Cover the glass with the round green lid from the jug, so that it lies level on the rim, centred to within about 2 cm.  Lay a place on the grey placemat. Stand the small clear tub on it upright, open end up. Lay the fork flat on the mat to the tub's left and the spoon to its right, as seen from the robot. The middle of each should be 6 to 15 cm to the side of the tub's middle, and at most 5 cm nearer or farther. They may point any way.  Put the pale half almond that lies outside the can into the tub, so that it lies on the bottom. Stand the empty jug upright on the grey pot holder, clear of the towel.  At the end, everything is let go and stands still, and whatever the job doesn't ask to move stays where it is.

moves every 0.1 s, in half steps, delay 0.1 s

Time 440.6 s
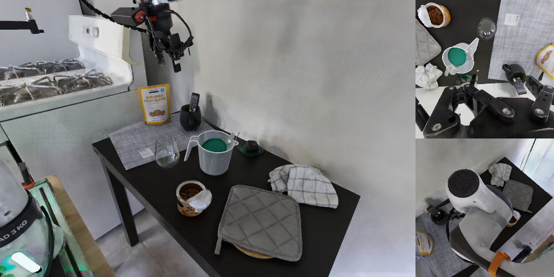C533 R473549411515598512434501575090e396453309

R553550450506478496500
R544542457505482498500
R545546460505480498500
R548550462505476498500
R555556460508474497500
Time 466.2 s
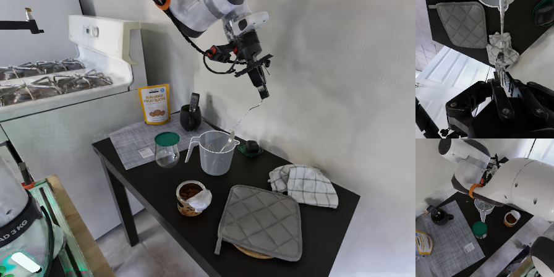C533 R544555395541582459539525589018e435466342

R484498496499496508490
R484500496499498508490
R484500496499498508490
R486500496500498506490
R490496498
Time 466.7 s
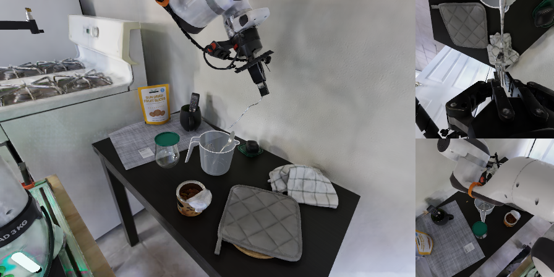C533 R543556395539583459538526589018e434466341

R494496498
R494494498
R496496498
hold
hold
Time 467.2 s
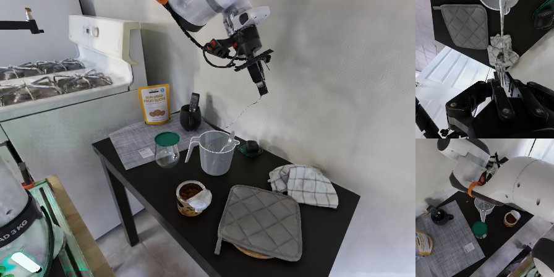C533 R542555394538583460537526589018e434465341

R499504497
R499504497
hold
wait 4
R481510514502498505490
R461522525504494510490
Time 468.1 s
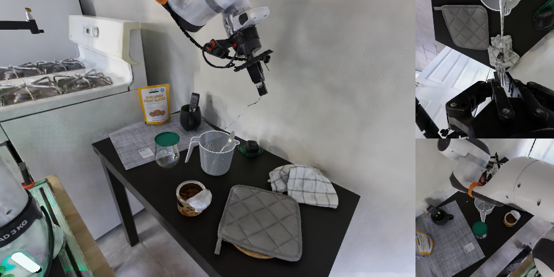C533 R541555394538583459537527589018e434465341

R441532538507490516490
R429538546508488518490
R424540548508486518490
R442530536507488516490
R442530536507488516490
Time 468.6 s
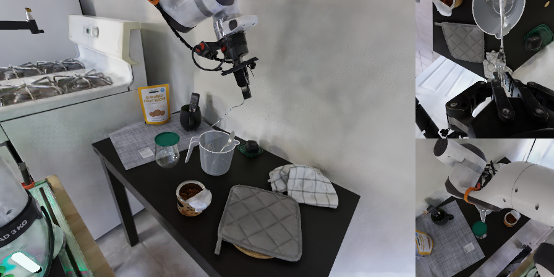C533 R529562402530588464529527592018e432465341

R438532539508488518490
R431536545509486519490
R443530539508488516490
R443530539507488516490
R439532542508488516490
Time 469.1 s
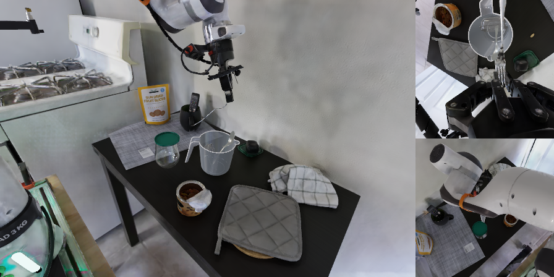C533 R517568408522593470520526594018e431464341

R431536547508488516490
R445530540507490514490
R442530541507490514490
R439530542507490514490
R433534548508490516490
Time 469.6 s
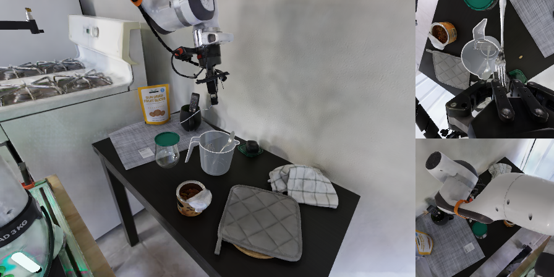C533 R504573415514596474512524596018e430464342

R445530540507492514490
R443532544507490514490
R442536547507490516490
R433540552508488518490
R448536548507490516490
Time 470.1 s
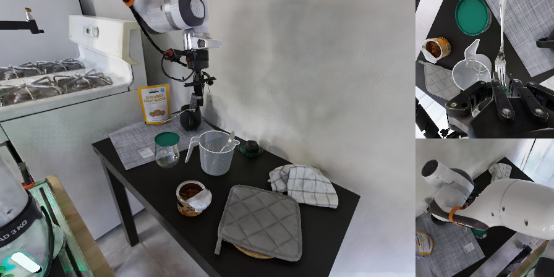C533 R491578422505598478504521598018e429464343

R448538548508490516490
R444542551508490516490
R437546554509488519490
R448540548507490516490
R448544548507490516490
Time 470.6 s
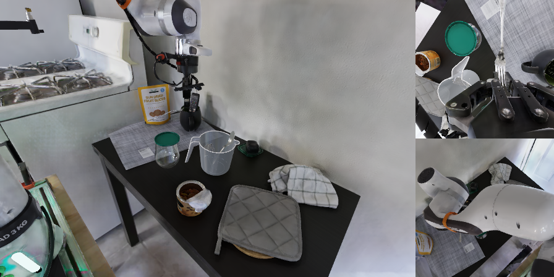C533 R479583430496598482495517598018e430466346

R444546551508490518490
R438550556509490519490
R452544549508492516490
R451548551507492516490
R448550552508492516490
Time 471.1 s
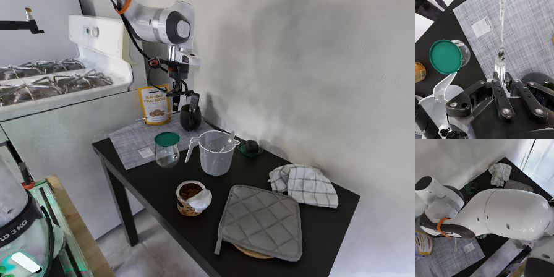C533 R466591436486598486487512598018e431469350

R441554560509490519490
R453548552507492516490
R454550554507492516490
R450554557508492518490
R444560563509490521490
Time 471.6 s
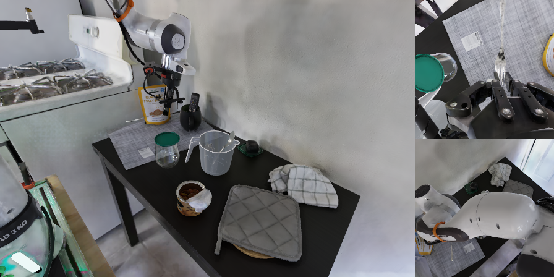C533 R455598442477597488480508598018e433472354

R460550555508492516490
R464558555507494514490
R464566555507494514490
R468562552505496513490
R476572548505498509490
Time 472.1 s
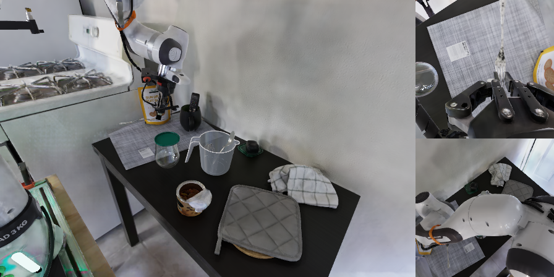C533 R445608448469594490474502597018e436479359

R486574544504500506490
R495568539
R499562534
R503554529
R506548528
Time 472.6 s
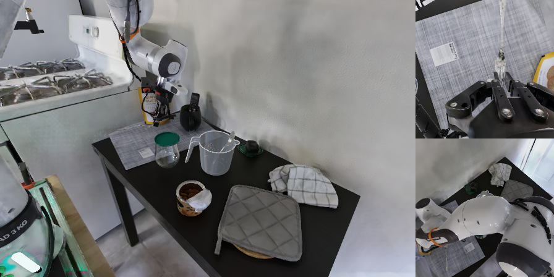C533 R443617451467594491474501597018e439484363

R509540525
R511536522
R511534520
R512534518
R513534516
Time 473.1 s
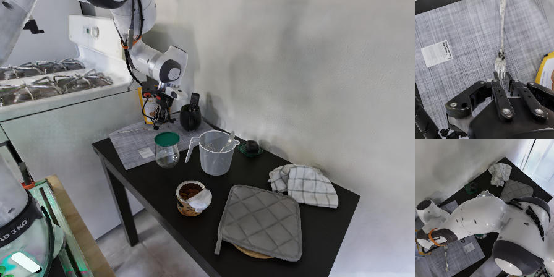C533 R442621452466593491475500597018e440487365

R513534516
R513532516
R514530514
R515524515500500496514
R515522515500500496514
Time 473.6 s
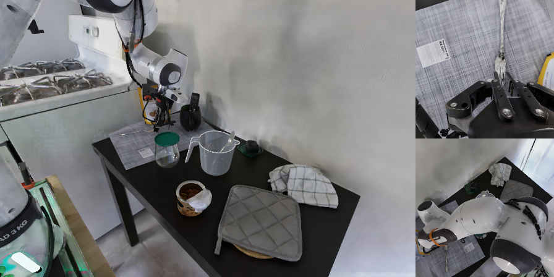C533 R442623452465593491475500597018e440488366

R515518515500500496514
R514518514500500496506
R514518514
R511518511
R508514508
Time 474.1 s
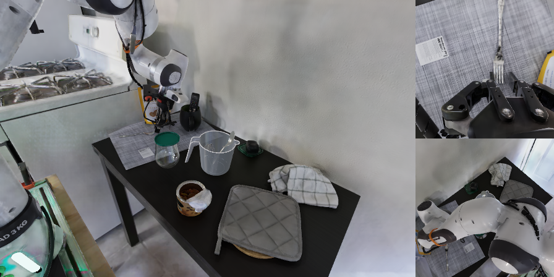C533 R443624453467594491475500597032e440490367

R505508504
R503502503
hold
R500496500
R499496497
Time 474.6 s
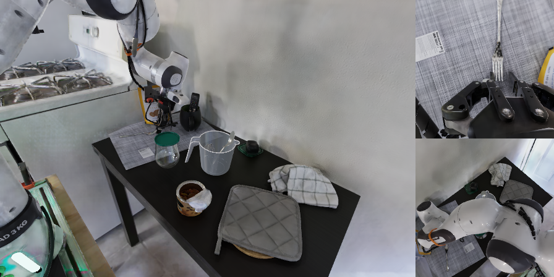C533 R444626455467594491474500597032e441491368

R498498495
R498498495
R498498495
R498498495
R497498497
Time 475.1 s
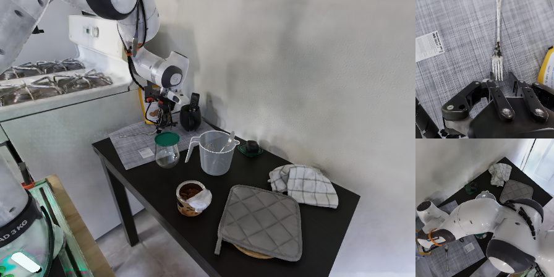C533 R444626455467594491475500597032e441491368

R498498495
R498498495
R498498495
R498498495
R499496497
R499496497
R499496497
R499496497
R499496497
R500496500
hold
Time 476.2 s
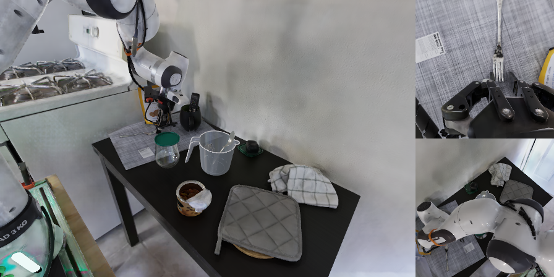C533 R444626454467594491475500597032e440491368

hold
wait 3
R506480500
R514458504
R534422497
R552394489501500498500
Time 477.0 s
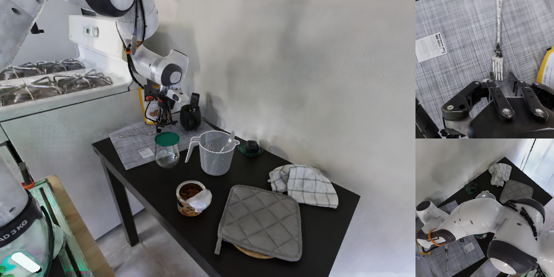C533 R445622454468594491475501597032e440488366

R566400471505500493500
R569416455508500486500
R565440438509496482500
R561458426510494480500
R562468424511494479500
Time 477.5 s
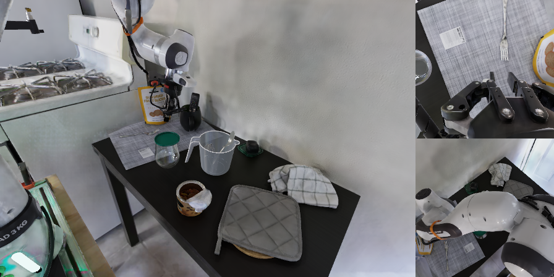C533 R457606448476597494477500597032e437478358

R563470422511494479500
R545478443511494485500
R547476444511494485500
R552474443512494481500
R561472436513494479500
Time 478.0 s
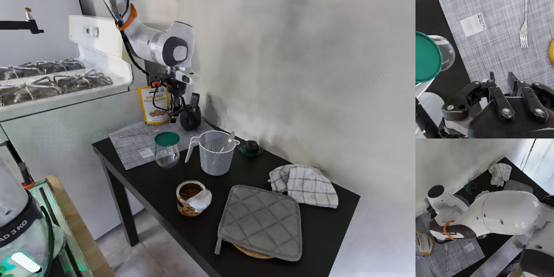C533 R467602436486599498476499597032e433469349

R547478450511494483500
R547474448511494483500
R551472445512494481500
R560468438511494479500
R546474452509494482500
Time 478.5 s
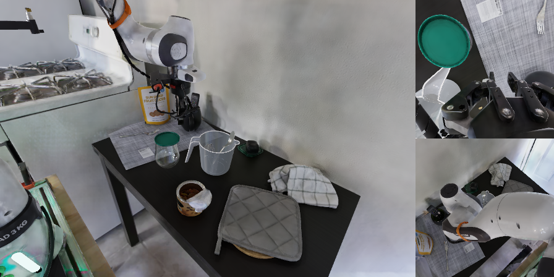C533 R476598426498600503477497597032e429463341

R549472449509494482495
R552470448512492481495
R562468439512492477500
R548474453509492482500
R548472451509494482500
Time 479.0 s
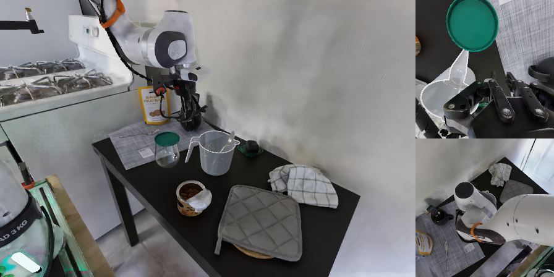C533 R486593414510599508476495597026e424459333

R551470450509494482500
R561466441511492479500
R549472455509492484500
R550470452508492482500
R552470452508492482500
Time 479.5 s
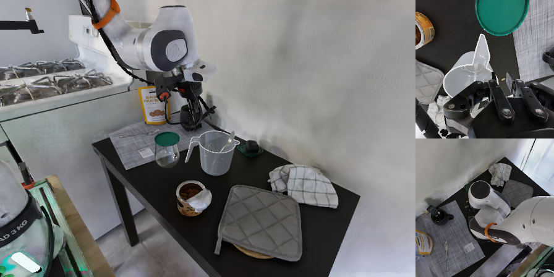C533 R494589406518598512475493597026e421456328

R556470449508492480500
R551472454508494482500
R546488467506494485500
R540502482505494489500
R536512491504494491500
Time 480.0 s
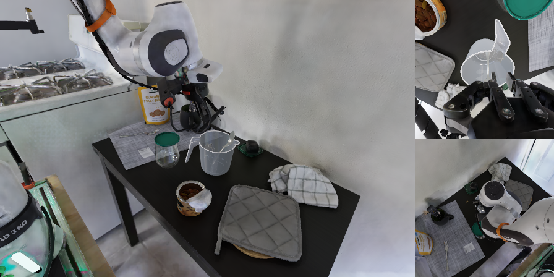C533 R502586397527595515474492596026e419455324

R534516497505494493500
R532518500505496493500
R533520503504496495500
R533520505504496495500
R533518505504498495500
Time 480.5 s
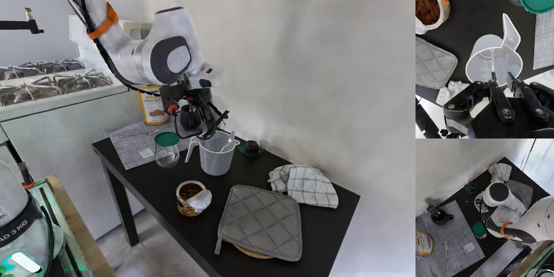C533 R504588395529594517473492596026e421456324

R533518505504498495500
R529514508
R525510508
R521506511
R521504513
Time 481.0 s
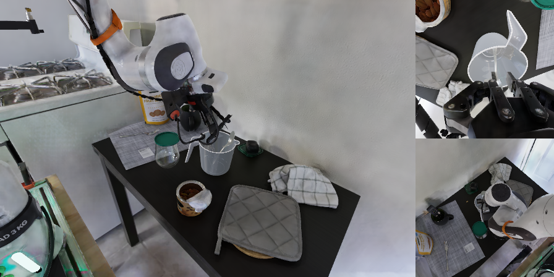C533 R506590394530594517473491596026e423456325

R521502513
R521502511
R520504510
R516504509
R510504506
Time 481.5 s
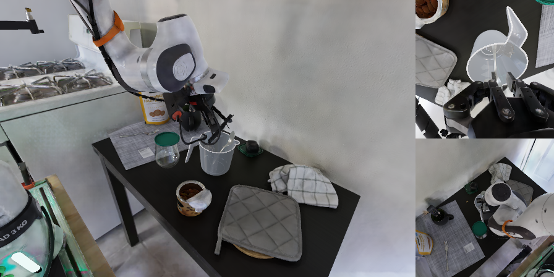C533 R508591395531593518472491596026e424457325

R505502504
hold
hold
R499496497
R497496497
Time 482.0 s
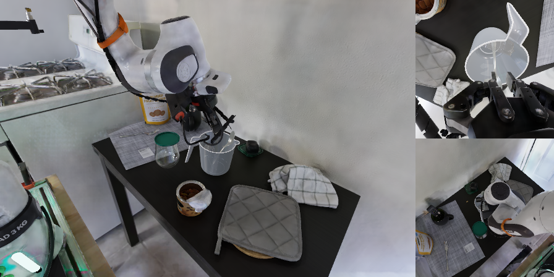C533 R509591396531593519472490595026e426457326

R497496497
R497496497
R497496497
R497496497
R497496497
R497496497
R497498497
R497498497
R497500497
R497500497
R496502498
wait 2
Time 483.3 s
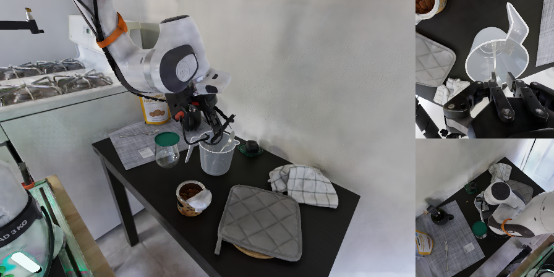C533 R509591396531593519472490595026e426458326

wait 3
R509520504500498500500
R517542507501496498500
R525564513501494498500
R534582518503494499500
R534586527
R536582534
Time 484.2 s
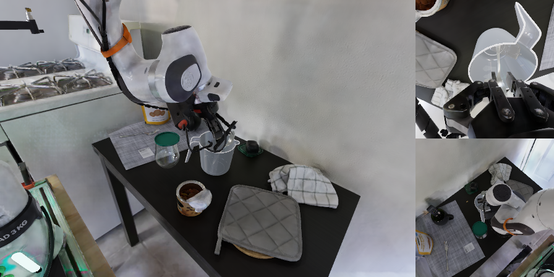C533 R511598394531593519468491594026e431460329

R533570535
R529560534
R525546530
R520536525
R515526521
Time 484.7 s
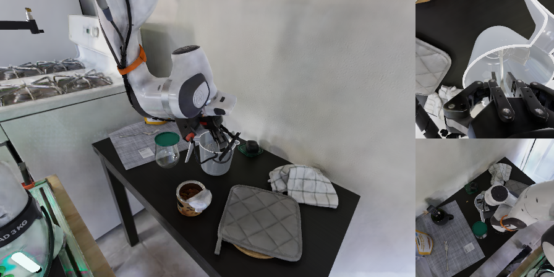C533 R514607397531593520467491594026e438465335

R512520518
R510516517
R508514516
R508514516
R508514516
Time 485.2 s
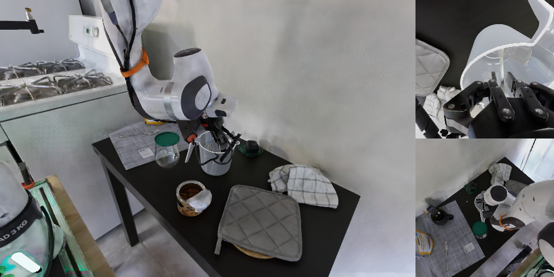C533 R515608398531593520468491594026e439466337

R507514514501502498474
R505510509501502498474
R502506505500502500476
R501502503500500500486
R501500498500500500490
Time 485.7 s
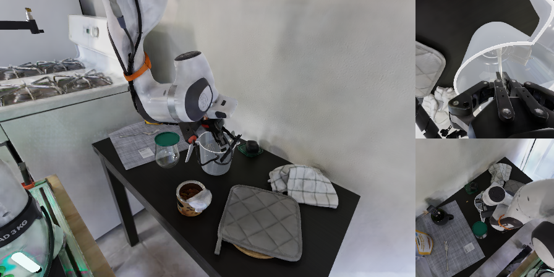C533 R516609399532593520468490594010e440467339

R499500497500500500490
R499500497500500500490
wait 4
R494486493
R489472491
R489454489
R489436489
R495422487
R497416486
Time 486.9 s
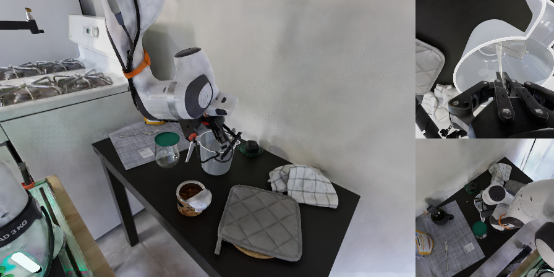C533 R517603400533592521469489595010e438465335

R500410485
R502410486
R499400487495496502490
R496390488495496502490
R496378490495496502490
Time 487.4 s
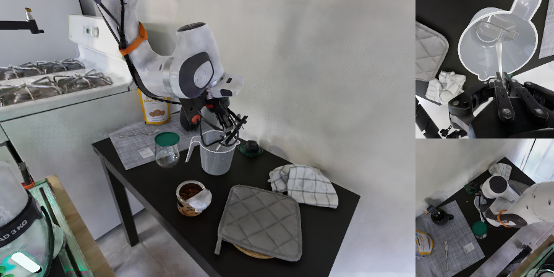C533 R519588401533592521470489595010e430460328

R495372491
R492404492
R489440491
R487472490
R487490490497496503490
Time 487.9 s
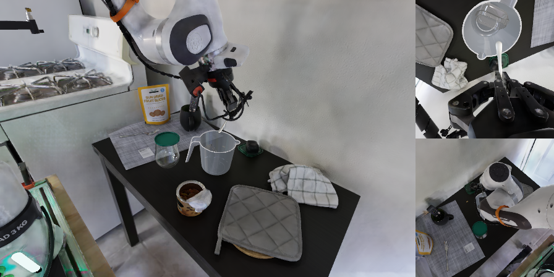C533 R520574401533592520470490595010e423456324

R489496491
R489496491
R490494492
R492492492
R493492495
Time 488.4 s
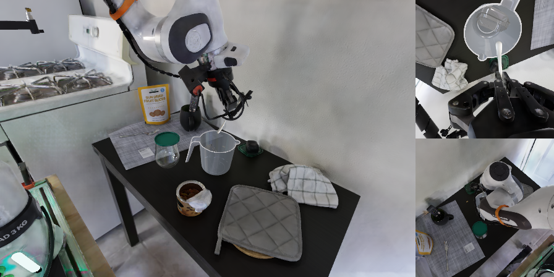C533 R519574400532593520469491594010e422456324

R495494496
R496498498
hold
hold
hold
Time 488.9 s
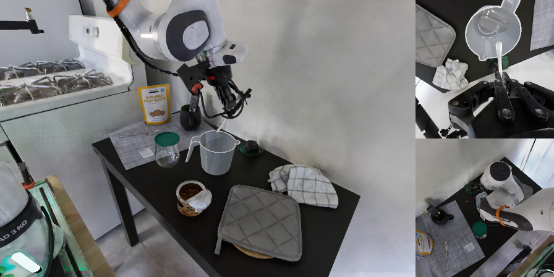C533 R518574399532593520468491594010e420455323

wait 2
R478500511497498507490
R456500518492496514490
R429498529487492521490
R417494539486490524490
R410490545485488526490
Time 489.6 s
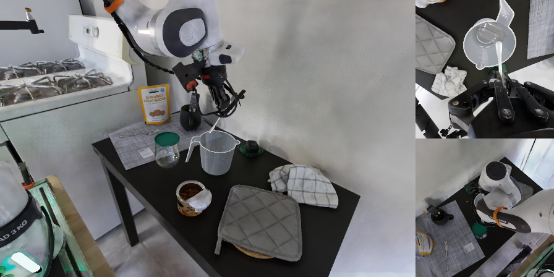C533 R510575401523596515467493594010e419455323

R438490535488490519490
R441492534488492519490
R437496532488492519490
R426498538486490522490
R440498536491492518490
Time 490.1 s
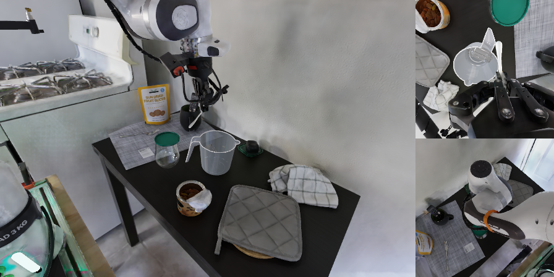C533 R493574407507600506462497592010e417455325

R438504539490492520490
R436512540488492523490
R427518546485490526490
R428536548484490528490
R432550550483490530490
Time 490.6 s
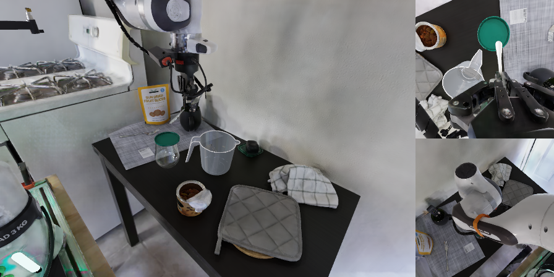C533 R478576411493600497456499590010e419456328

R447556545484492528490
R455568542483492530490
R459576541483492530490
R459584541483490532490
R474566537488494523490
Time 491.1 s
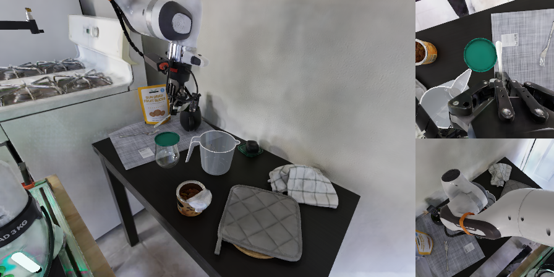C533 R467587415476596486450500587010e428461336

R477570536486494522490
R475574533486492524490
R468582535483490525490
R479568530487494521490
R483578530489494517490
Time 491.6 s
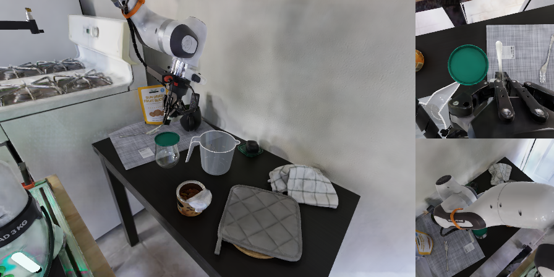C533 R460598418464590477446500584010e438470345

R487584527489494517490
R490578524488494512490
R498586521491496507490
R508586518495498502490
R514576512
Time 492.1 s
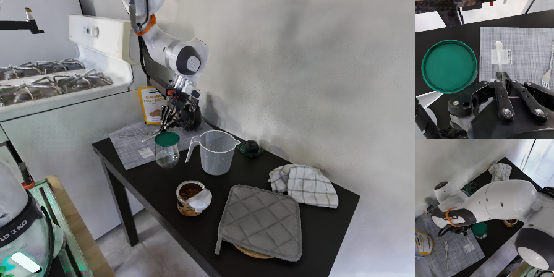C533 R456610420456586473445498583010e445478352

R521570511
R523564512498498495490
R524560510496498494490
R521550511497498492491
R520548510497498492490
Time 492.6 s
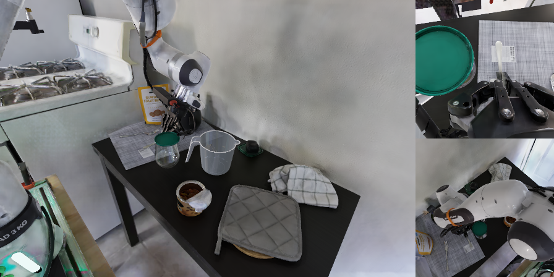C533 R456617421455585473445498583009e448483354

R520546510499498493490
R518546508499498493491
R519540506499498493490
R519540506498498490490
R519538506498498490491
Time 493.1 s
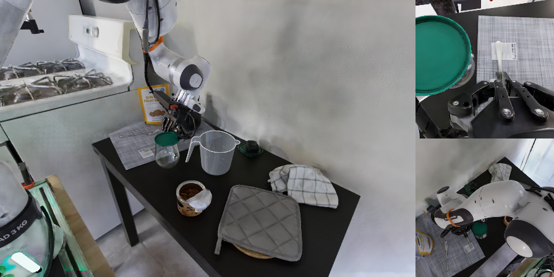C533 R456620421455585473445497583009e449485356

R519538506498498490491
R519536506497498492490
R519534506497500492515
R519532506497500492514
R519530506497500492514
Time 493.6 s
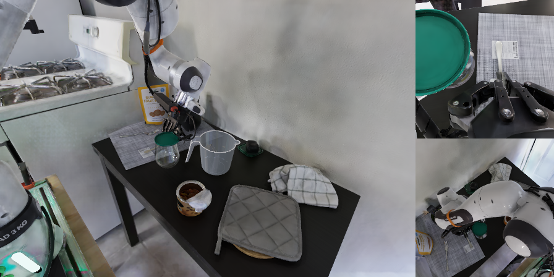C533 R456621421455585473445497583018e449486356

R519528506499500493506
R517526505497498492500
R514524504499500493500
R509518504
R503510503
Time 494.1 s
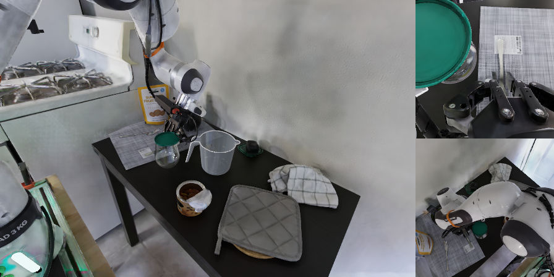C533 R458625422458586472444499583024e450487358

hold
hold
R501496498
R501496498
R499496497
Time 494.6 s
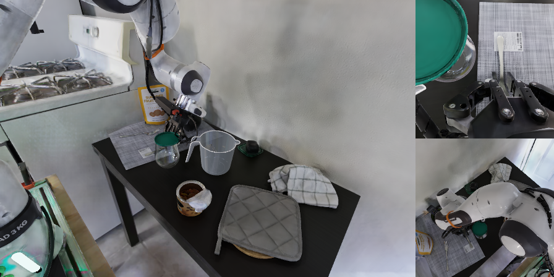C533 R459625422458586472445500583024e450488358

R499496497
R499496497
R499496497
R499496497
R499496497
R499496497
R499496497
R499496497
R499496497
R497498497
R497498497
R498500495
R497500497
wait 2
